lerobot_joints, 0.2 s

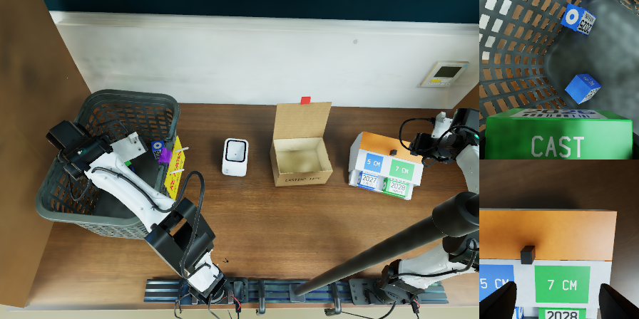R joints -23 92 79 -42 -4 -4, 396 -400 215, 55 -15 -82, -26 -97 0, 60. L joints 51 95 94 -59 26 102, 309 522 268, 62 8 -78, -64 -53 -56, 77. Camera -119 211 940, 54 -3 -84, 0 -100 4
{"right_j1.pos": -22.8, "right_j2.pos": 92.4, "right_j3.pos": 78.7, "right_j4.pos": -42.4, "right_j5.pos": -4.0, "right_j6.pos": -3.9, "right_grip.pos": 60, "left_j1.pos": 50.6, "left_j2.pos": 94.7, "left_j3.pos": 93.8, "left_j4.pos": -58.5, "left_j5.pos": 25.9, "left_j6.pos": 101.7, "left_grip.pos": 77}

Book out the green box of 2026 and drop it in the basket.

{"right_j1.pos": -22.8, "right_j2.pos": 92.4, "right_j3.pos": 78.7, "right_j4.pos": -42.4, "right_j5.pos": -4.0, "right_j6.pos": -3.9, "right_grip.pos": 60, "left_j1.pos": 52.5, "left_j2.pos": 92.2, "left_j3.pos": 87.3, "left_j4.pos": -53.1, "left_j5.pos": 33.4, "left_j6.pos": 103.0, "left_grip.pos": 72}
